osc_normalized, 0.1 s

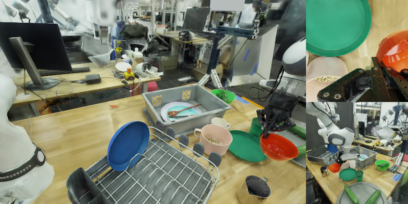R 438 52 144, -21 31 -93, -98 0 22, 3. Camera 161 584 546, 81 -25 -54, -28 -96 2

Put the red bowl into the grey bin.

[0.023, 0.008, 0.016, 0.000, 0.000, -0.020, 1.00]
